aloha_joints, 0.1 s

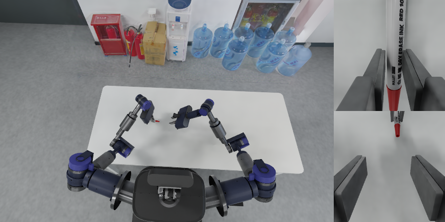R joints 142 -80 -111 -90 53 99 -21, 460 0 183, 13 60 -79, 97 -23 -1, 39. L joints 43 96 -72 -74 -25 113 -120, 517 158 51, -5 -22 -97, 97 -26 0, 14. Camera -95 7 1405, 46 3 -89, 5 -100 0
[0.749, 1.678, -1.258, -1.297, -0.439, 1.978, -2.086, 0.16, 2.486, -1.392, -1.944, -1.568, 0.925, 1.720, -0.361, 0.43]

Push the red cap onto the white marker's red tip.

[0.737, 1.625, -1.140, -1.239, -0.335, 1.989, -2.069, 0.00, 2.483, -1.392, -1.945, -1.565, 0.925, 1.718, -0.361, 0.43]
